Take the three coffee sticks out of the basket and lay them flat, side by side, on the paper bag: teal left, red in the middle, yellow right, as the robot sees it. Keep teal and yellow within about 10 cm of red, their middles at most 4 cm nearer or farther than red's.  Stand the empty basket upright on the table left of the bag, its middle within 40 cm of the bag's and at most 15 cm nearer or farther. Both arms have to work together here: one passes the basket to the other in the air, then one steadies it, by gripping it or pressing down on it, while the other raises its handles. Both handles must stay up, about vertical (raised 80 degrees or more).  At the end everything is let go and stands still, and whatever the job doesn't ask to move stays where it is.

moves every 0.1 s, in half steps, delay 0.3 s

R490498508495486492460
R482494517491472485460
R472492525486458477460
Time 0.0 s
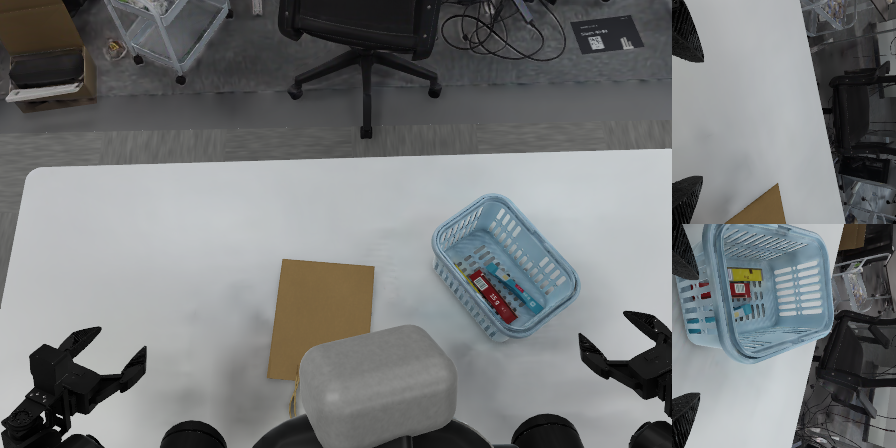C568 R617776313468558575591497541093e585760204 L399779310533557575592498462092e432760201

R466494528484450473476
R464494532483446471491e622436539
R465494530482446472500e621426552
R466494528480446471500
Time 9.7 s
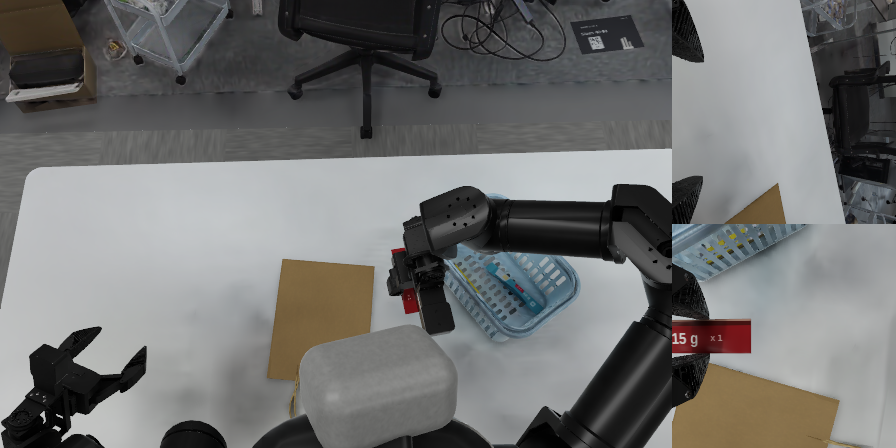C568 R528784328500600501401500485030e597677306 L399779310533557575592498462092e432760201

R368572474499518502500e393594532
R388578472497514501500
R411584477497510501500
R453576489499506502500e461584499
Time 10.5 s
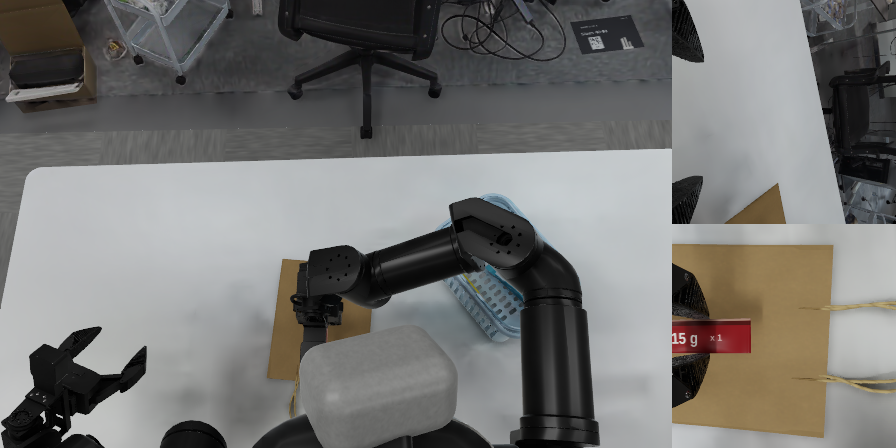C568 R488813320500600501400500504030e562703318 L399779310533557575592498462092e432760201

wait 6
R498512499
R499524497
R500530493
R501532494e508548491
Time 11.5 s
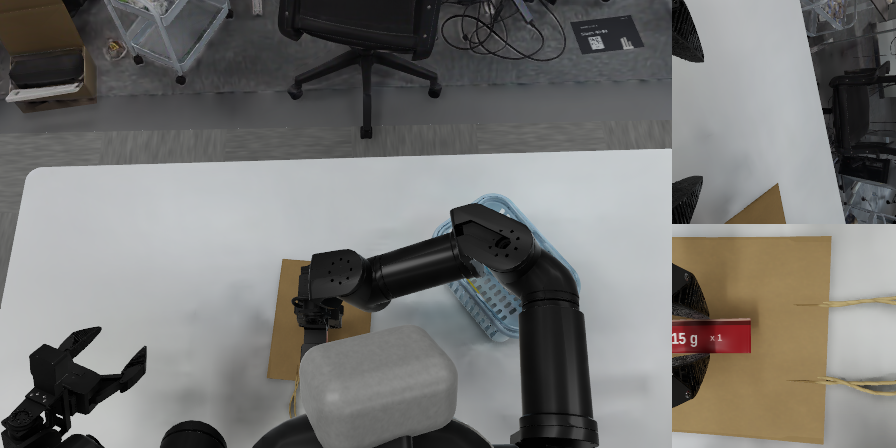C568 R487816320500600500400500505030e563709317 L399779310533557575592498462092e432760201

R502522497498498499519e513548491
R501512491497500501519
R498502499500500500515
R500500500500500500506
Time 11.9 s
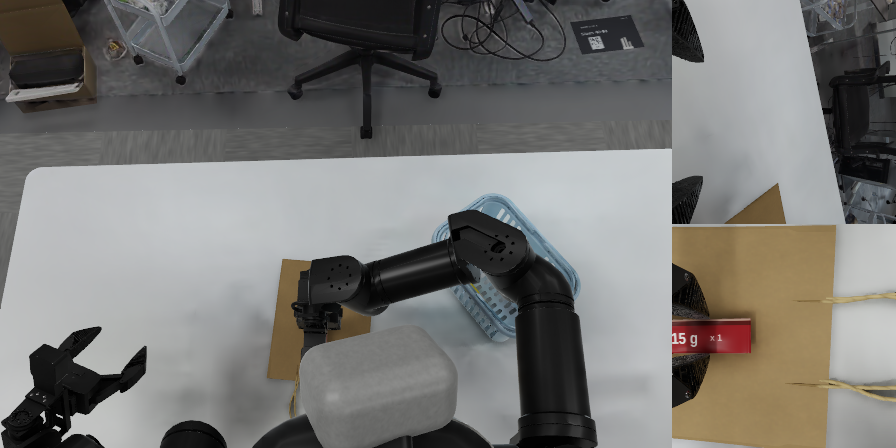C568 R487822320500600501400500504031e563713316 L399779310533557575592498462092e432760201

hold
hold
hold
R501472498
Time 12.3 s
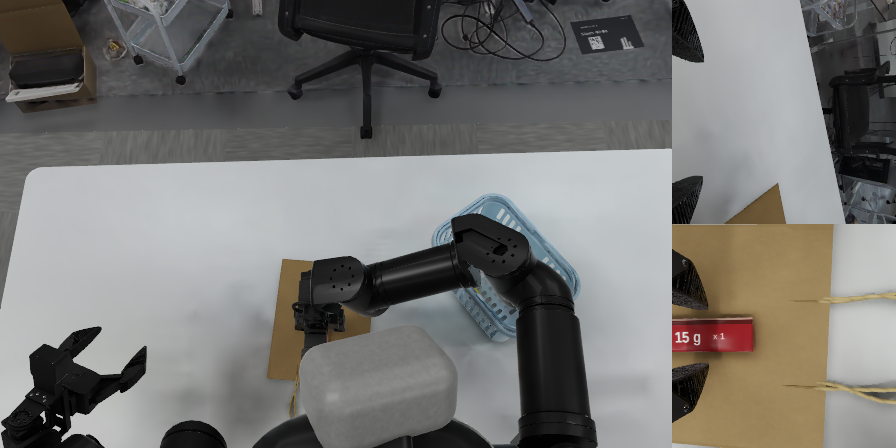C568 R487822319500600500400500504047e564716316 L399779310533557575592498462092e432760201

R501444498
R523416512502496501500
R549404519502490501500e574456502
R584406532500486500500e599452493
R599416534502484501500
R610420539503484499500
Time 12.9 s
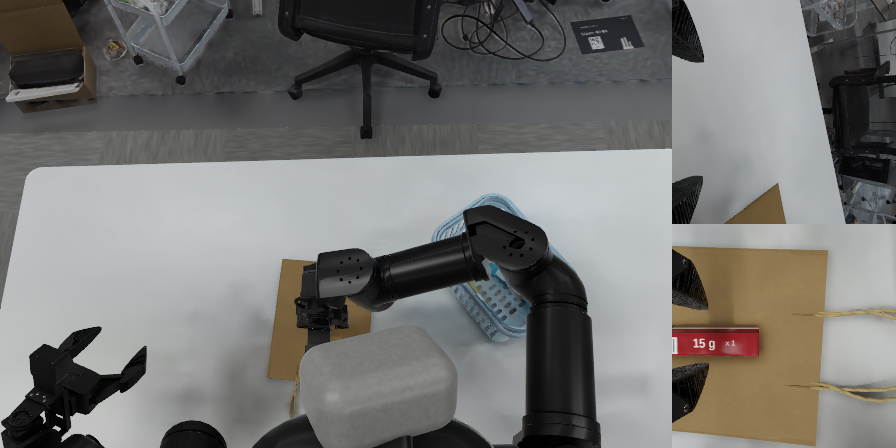C568 R491811319500600499400500501047e570710317 L399779310533557575592498462092e432760201

R611420537502480501500
R614422541502482501500
R614426541502482501500
R620438542503478499500
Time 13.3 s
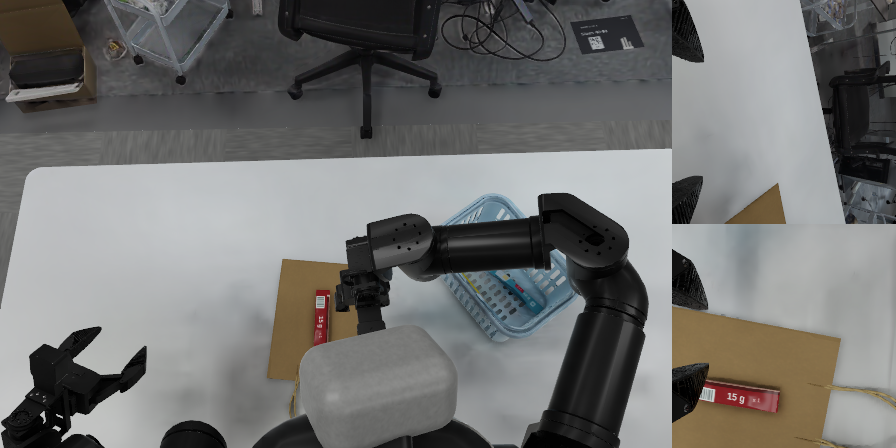C568 R511794325500600499401500487047e590699313 L399779310533557575592498462092e432760201

R625450545503476499500
R629470546502472501500
R634484546502470501500
R634492546502470501500
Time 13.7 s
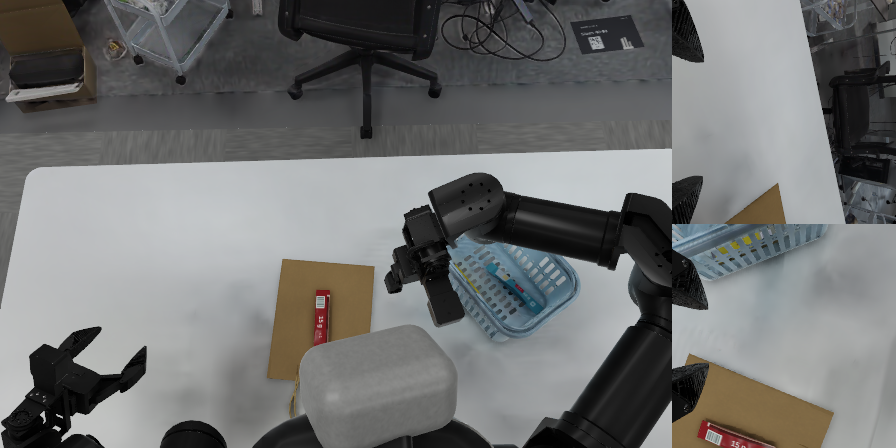C568 R535781332500600499405500470047e606691305 L399779310533557575592498462092e432760201

R631494544502470501500
R618496538500474500500
R605494535500476500500e518482478
R573494527501482503500
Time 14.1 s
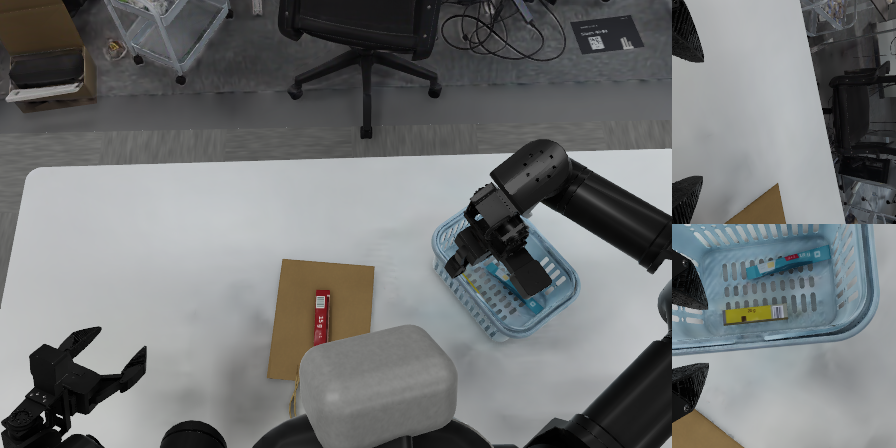C568 R563778340500600500415500447047e614691298 L399779310533557575592498462092e432760201

R569490522502480501500e520456472
R553490514501488498500e516472479
R527492505501494498500
R506498501
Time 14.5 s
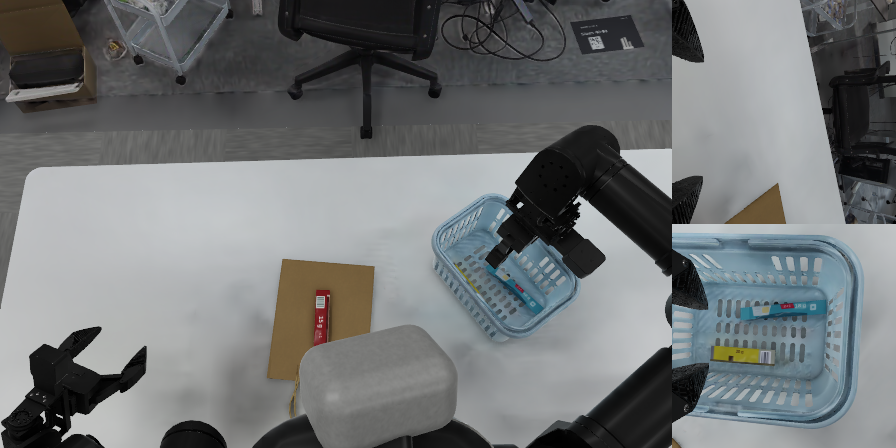C568 R580778345499600499424499435047e617691295 L399779310533557575592498462092e432760201

hold
hold
hold
R507526493501500498485
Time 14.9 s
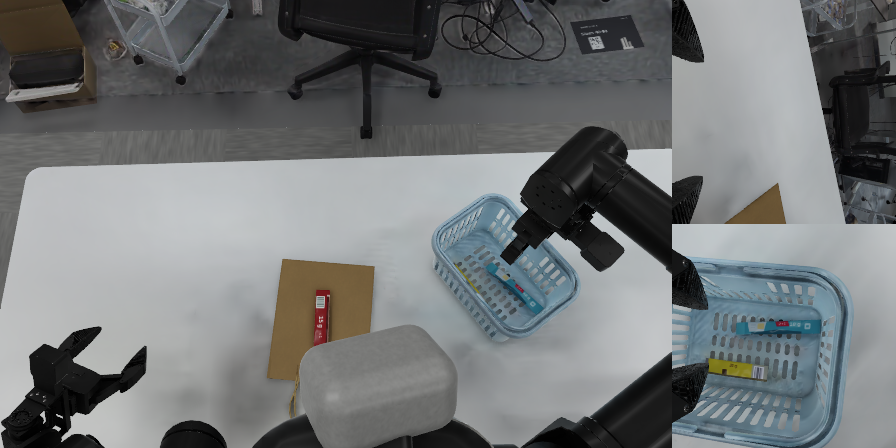C568 R585777347500600500426500432047e619688293 L399779310533557575592498462092e432760201

R512550484502500497485
R520584468500500496488
R524602465503500495500e519518481
R527612468e512518489
R530610474
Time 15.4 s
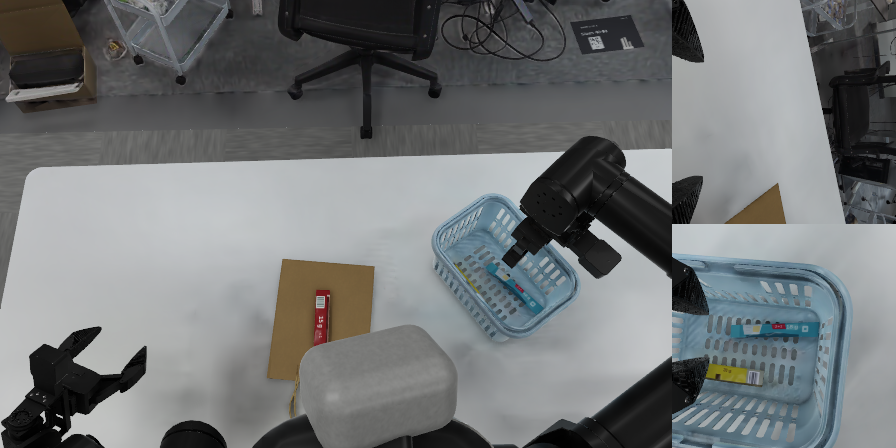C568 R586783346501600502426503432035e621690292 L399779310533557575592498462092e432760201

R525606483
R522604483
R516582489
R513560491
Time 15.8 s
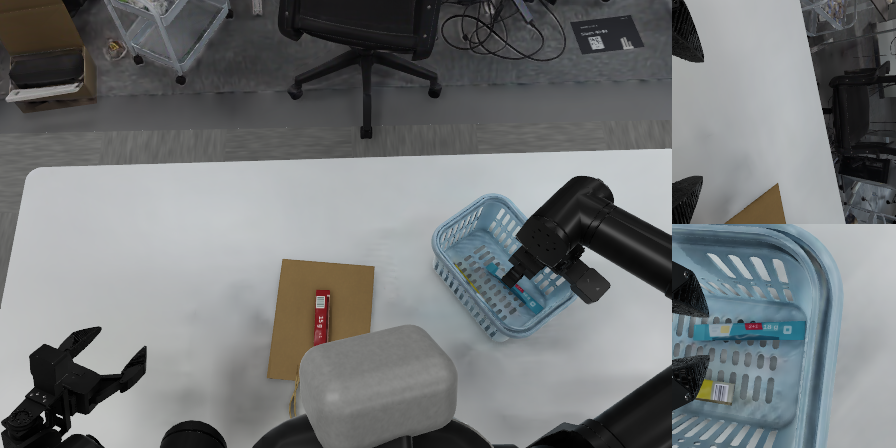C568 R590804342503600505427505432033e623696290 L399779310533557575592498462092e432760201

R507530497
R502512497
hold
hold
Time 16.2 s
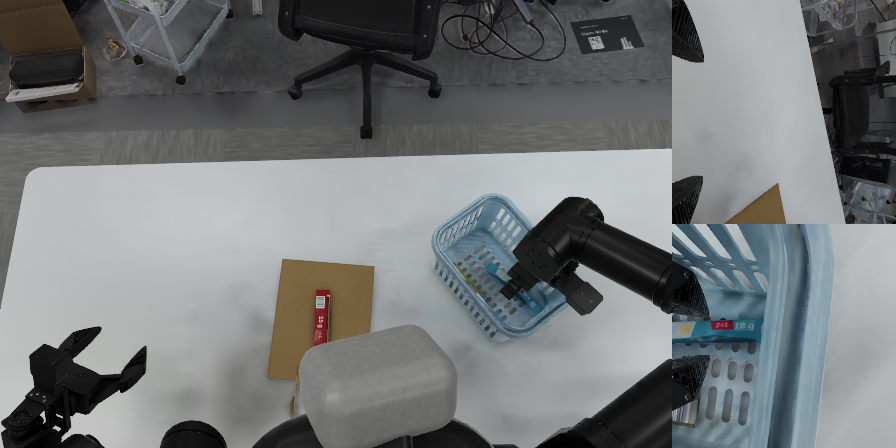C568 R593819341503600504426505432033e622702291 L399779310533557575592498462092e432760201

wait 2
R505512503
R507524507
R508520503499502497484
R504510498499502497484
R501502498500500500487
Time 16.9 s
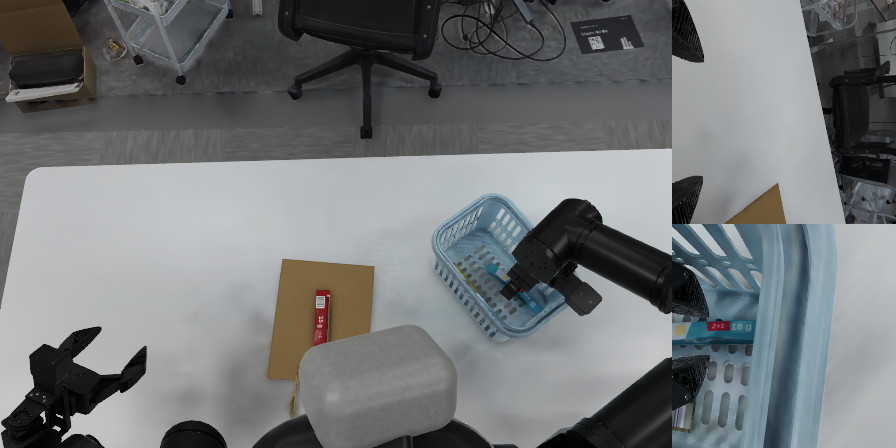C568 R594821341503600504426505432033e622702291 L399779310533557575592498462092e432760201

R500500500500500500494
R500500500500500500495
R500500500500500500495
R487482509500500500505
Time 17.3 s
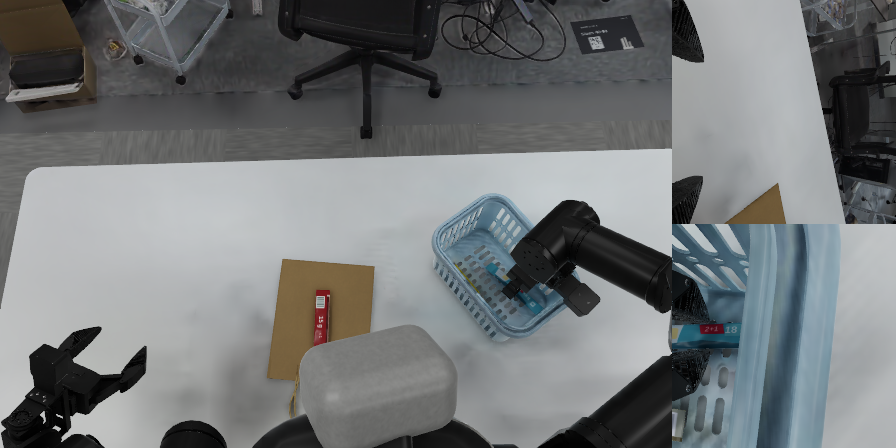C568 R595823341504600503426505433022e621703292 L399779310533557575592498462092e432760201

R473464516
R472426522
R479398518
R483376515
R483368513
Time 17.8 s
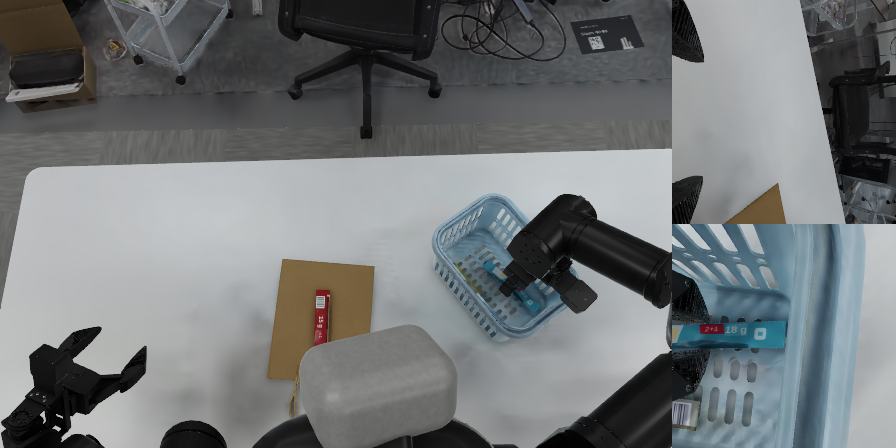C568 R592818342504600502426505433022e620701293 L399779310533557575592498462092e432760201

R482364514
R479364515e490416494
R440396505503510502500e472418511
R407428494501522503500
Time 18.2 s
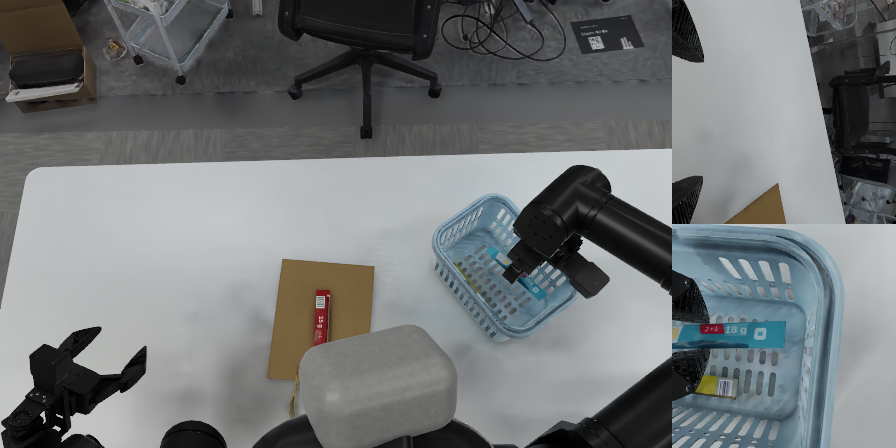C568 R589795342505600502426504433022e620691292 L399779310533557575592498462092e432760201

R385472484498528503500
R377496482500532504500
R376508472496530502500
R375510469495530504500
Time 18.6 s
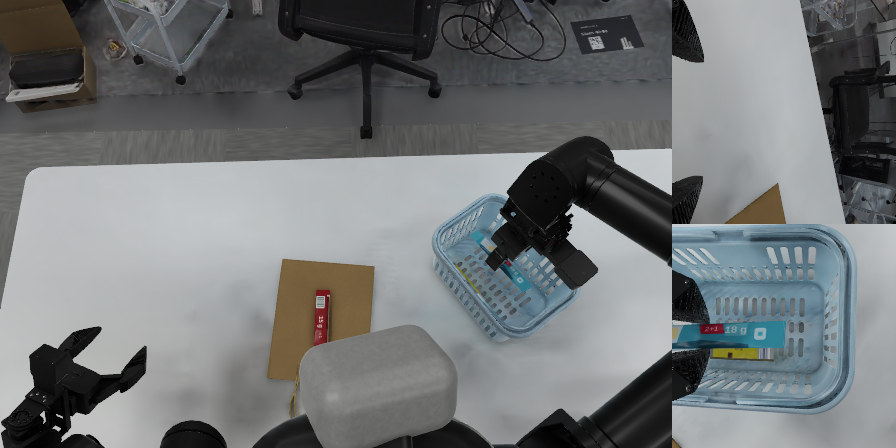C568 R573777342501600502419502442022e615679295 L399779310533557575592498462092e432760201

R372516471497528505500
R374524468498526503500
R375540466496522502500
R372548467495520504500
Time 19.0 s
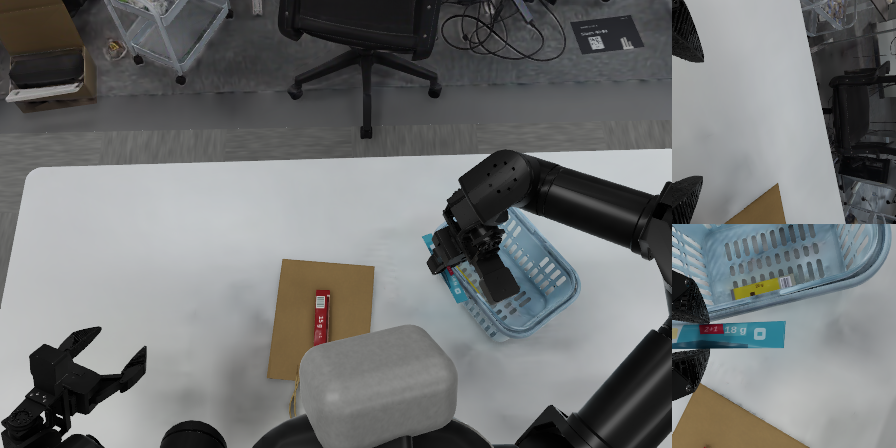C568 R545778338497600501407498463022e604674301 L399779310533557575592498462092e432760201

R375556469495518504500
R376562467498516503500
R377564470498518503500
R377564470495516504500
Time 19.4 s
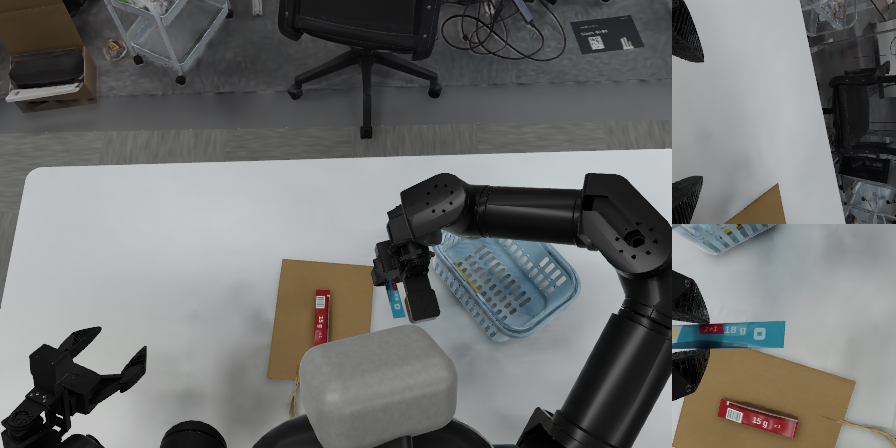C568 R519786333494600500402494481022e590677310 L399779310533557575592498462092e432760201

R376564472497518505500e417590523
R375564473498518503500e420604514
R396572470497514505500
R417578478497510505500
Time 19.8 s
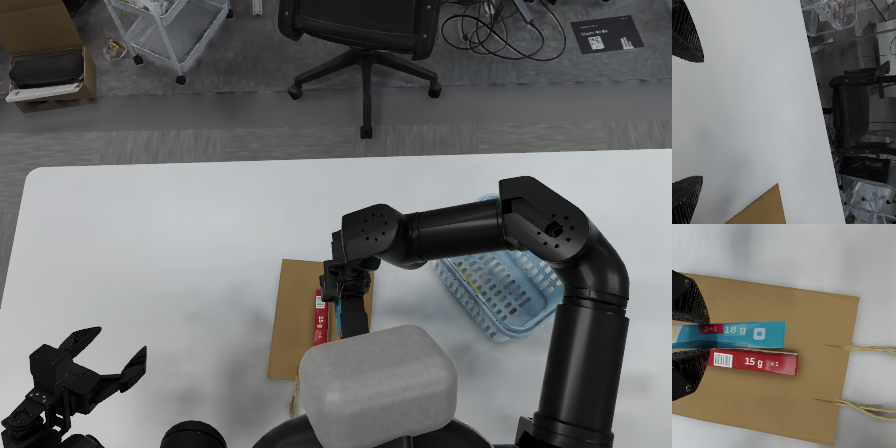C568 R495798329492600500400492495022e572688316 L399779310533557575592498462092e432760201

R461570490499506502500
R490560496e495572490
R503532499e511552493
R499512494
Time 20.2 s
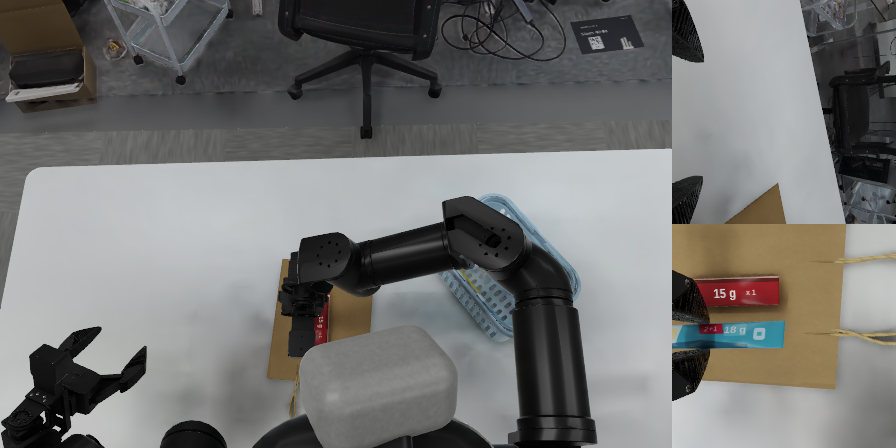C568 R476813324489599500401489504022e558704317 L399779310533557575592498462092e432760201

R494496501
hold
hold
hold
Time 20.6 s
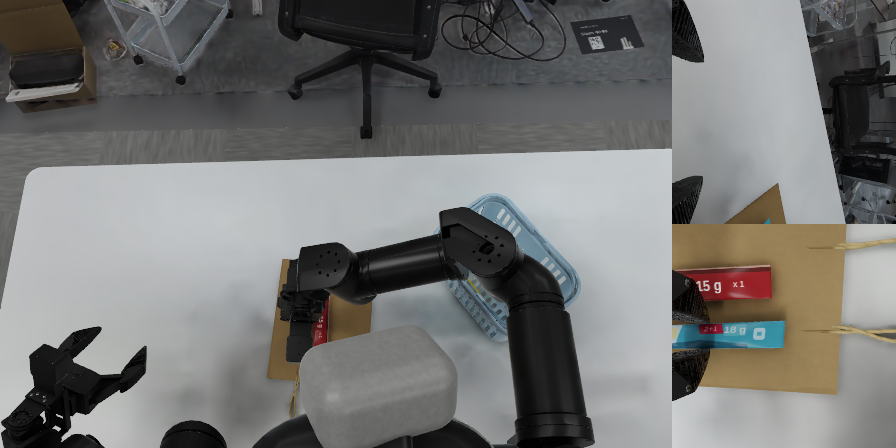C568 R475819324490599500401490505022e558712316 L399779310533557575592498462092e432760201

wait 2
R502512501
R504524500
R505522496498500499526
R503512495498500499526e513538491
R501504498500500500521e514532492
R497504493496502502509
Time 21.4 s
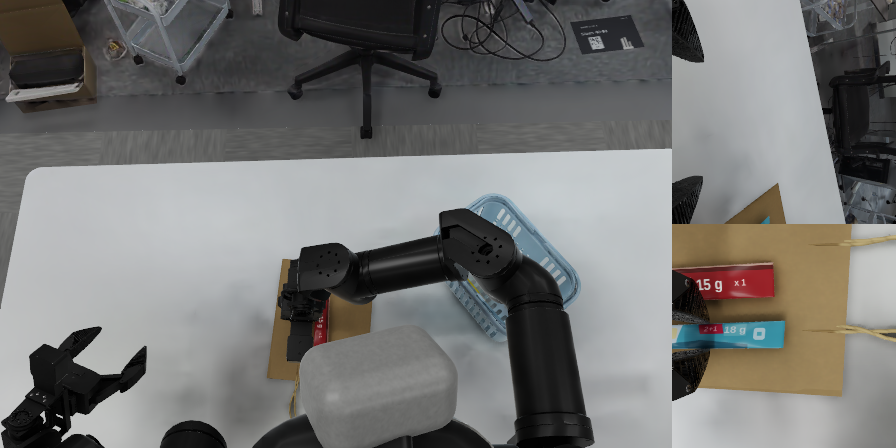C568 R476821325489599500401489505024e558714316 L399779310533557575592498462092e432760201

hold
hold
hold
hold
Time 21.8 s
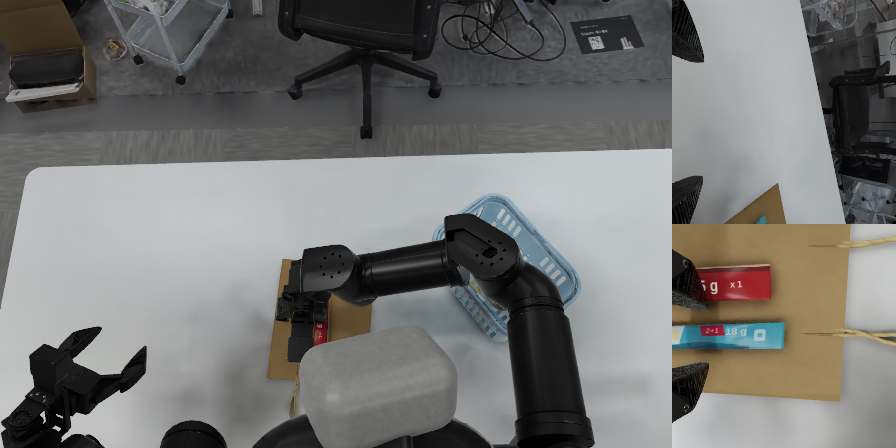C568 R476822324490599500401490505047e559718315 L399779310533557575592498462092e432760201

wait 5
R501472503
R502446501
R524418510502496501500
R553406514503490499500e571460507
R587412526503488499500e597458500
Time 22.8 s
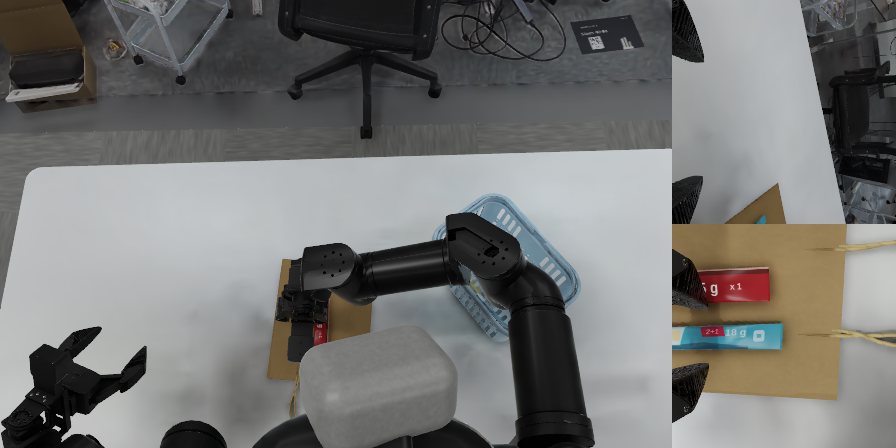C568 R476819324490599499401490505047e561716316 L399779310533557575592498462092e432760201

R603424527500484500500
R616428533502484497500
R615426535504484498500
R615428532503484499500
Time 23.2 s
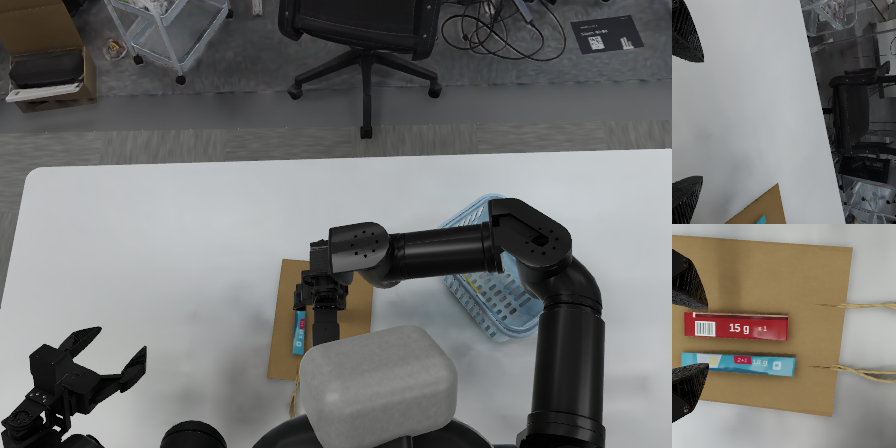C568 R489802326491600499400491496047e575708316 L399779310533557575592498462092e432760201

R616430533503484499500
R619438532502482497500
R622444534502480497500
R629460539502480497500
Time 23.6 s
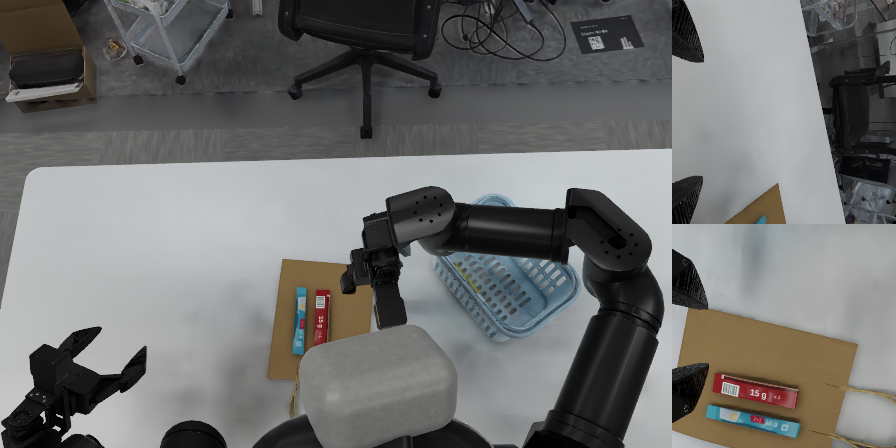C568 R513789332493600498402493483047e594697312 L399779310533557575592498462092e432760201

R634474539503478495500
R633486536503476495500
R631492535502474497500
R621492533502476497500
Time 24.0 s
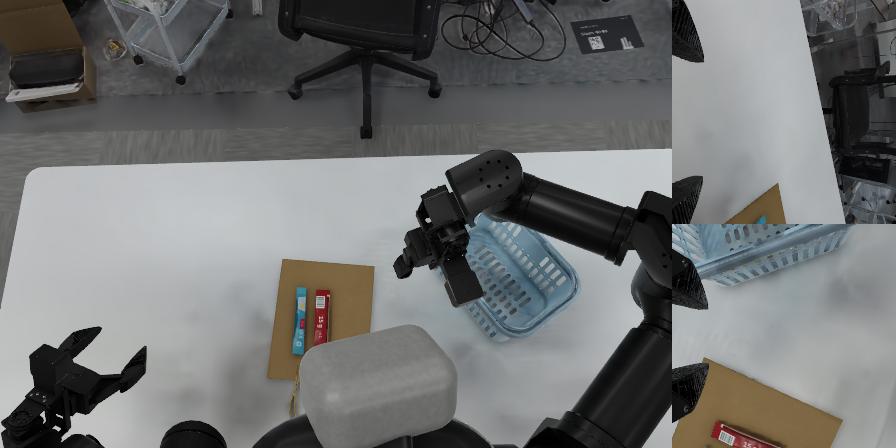C568 R539779338496600498406495466047e607692304 L399779310533557575592498462092e432760201

R607494529501480498500
R574496521502486501500
R549496516502490501500e511500490
R519498507e502488497
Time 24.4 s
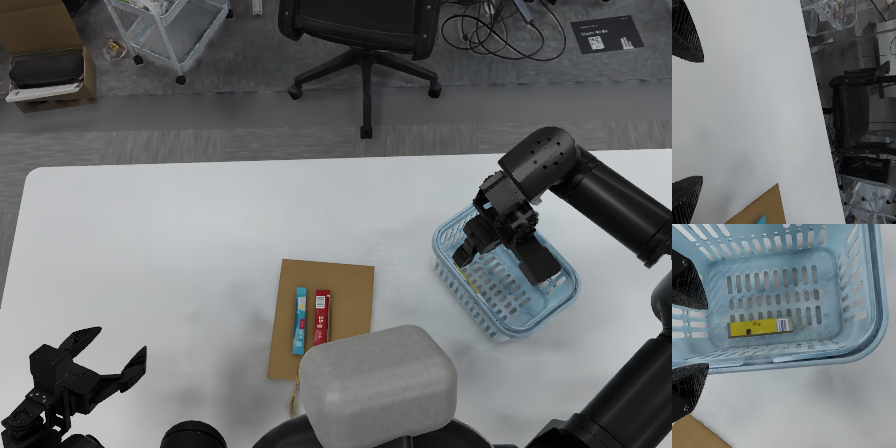C568 R566777344500600499415500448047e613692300 L399779310533557575592498462092e432760201

R505494503
hold
hold
hold
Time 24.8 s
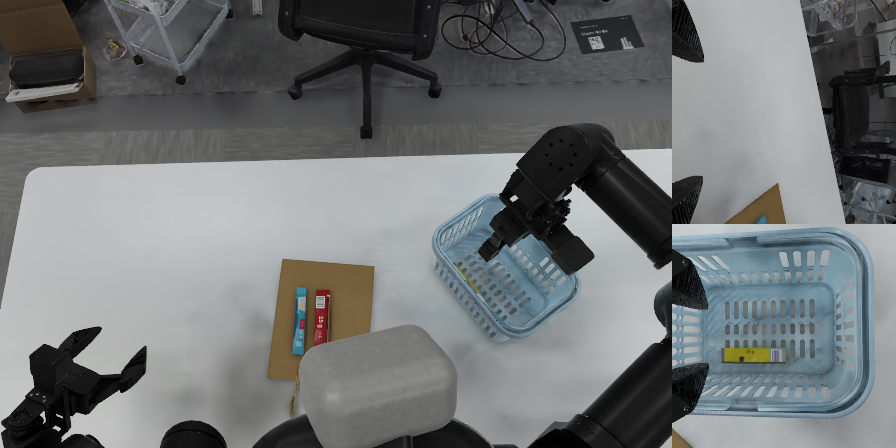C568 R575777347500600500418500442047e615693298 L399779310533557575592498462092e432760201

hold
R488508490494502510460
R476518482486502519460
R475534480484502521462
R474544481484500521480
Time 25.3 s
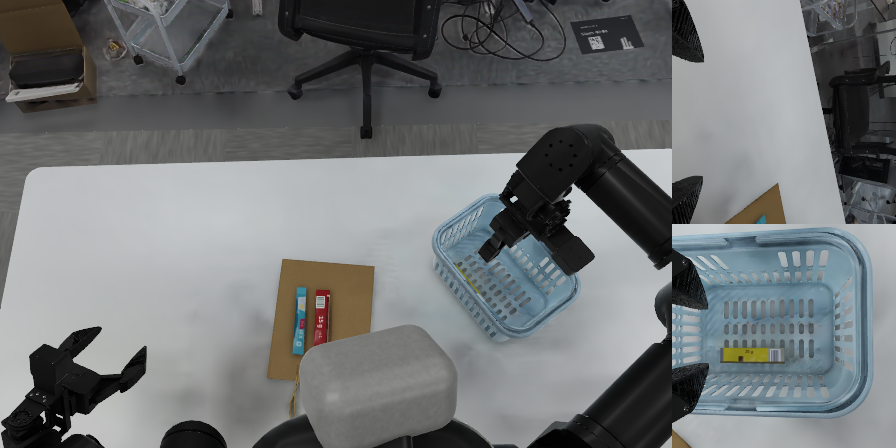C568 R575777347499600499418499442043e615693298 L399779310533557575592498462092e432760201

R478582482484500521495
R486610489488502519500
R485628483489500514500e492538505
R484630480490500512500e483528513
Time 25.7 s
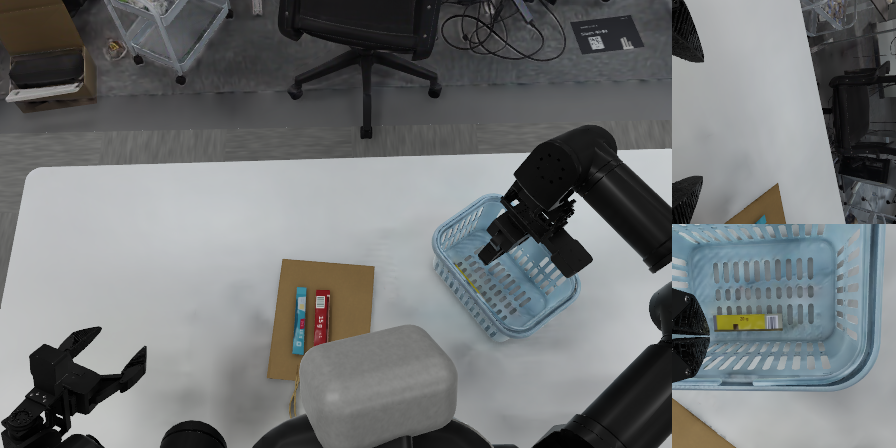C568 R570785343483598489420480444000e615698298 L399779310533557575592498462092e432760201

R494614480492500502500
R493600477
R490570486
R499552490
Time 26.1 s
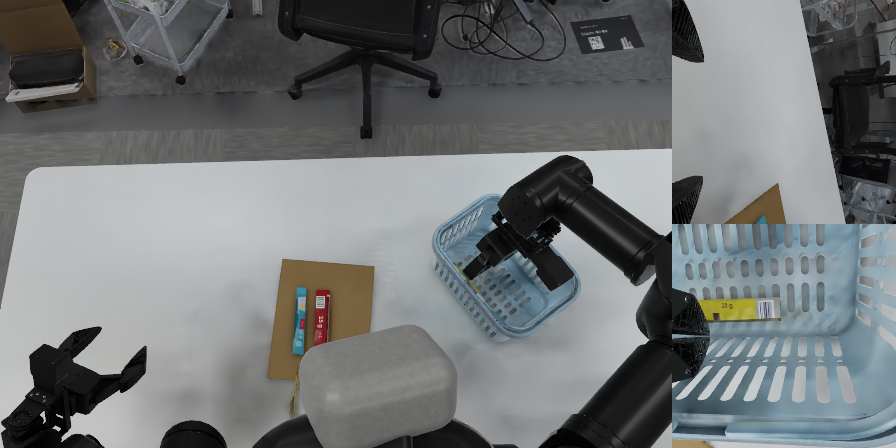C568 R566809342473595483422468446000e613706299 L399779310533557575592498462092e432760201

R508524505504500493500
R518510509510498485500
R518500513512498481500
R518496513512500484500
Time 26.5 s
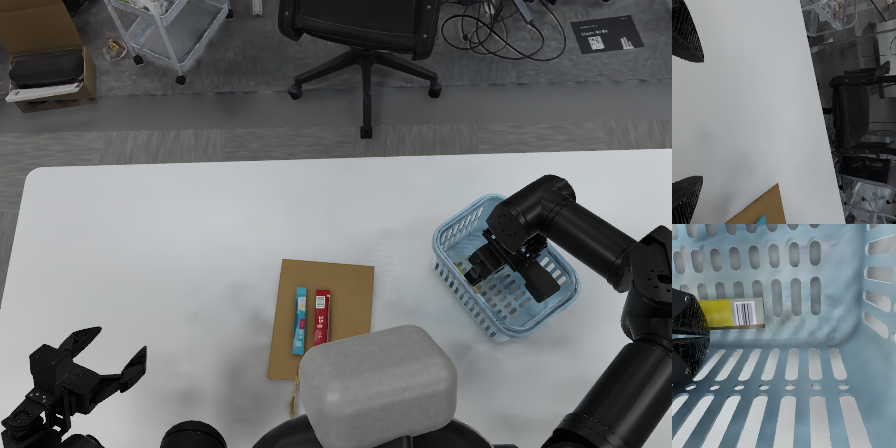C568 R565822340474595483421469447000e611712300 L399779310533557575592498462092e432760201

R506480509509500489500e506480499
R499466502505500492500e507472500
R508476510509498489537
R520496513511500486537
